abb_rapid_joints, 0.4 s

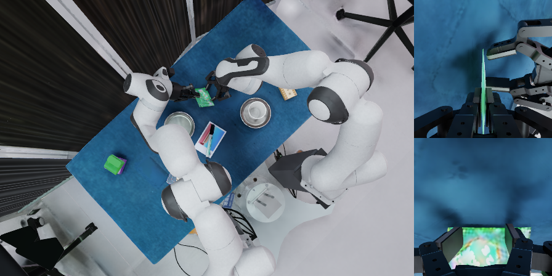R joints -28 36 32 -124 50 155 8, 562 -136 21, 13 60 -79, -98 20 -1, 45. L joints -16 55 2 -73 -43 100 -18, 591 -73 67, -47 -55 -69, -21 -69 69, 4. Camera 312 105 1496, 8 -6 -99, -67 -74 0
T_ROB_R: MoveAbsJ [-28.4,35.8,32.2,-124.5,50.2,154.8,7.9], vmax, fine, tool0;
T_ROB_R: g_MoveTo 44.8;
T_ROB_L: MoveAbsJ [-16.4,54.6,1.5,-73.0,-42.6,99.7,-17.9], vmax, fine, tool0;
T_ROB_L: g_MoveTo 4.2;

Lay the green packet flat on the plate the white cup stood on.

T_ROB_R: MoveAbsJ [-29.9,31.7,32.1,-126.4,49.6,151.4,8.9], vmax, fine, tool0;
T_ROB_R: g_MoveTo 45.0;
T_ROB_L: MoveAbsJ [-14.8,56.7,1.1,-70.2,-43.5,96.4,-21.2], vmax, fine, tool0;
T_ROB_L: g_MoveTo 0.1;
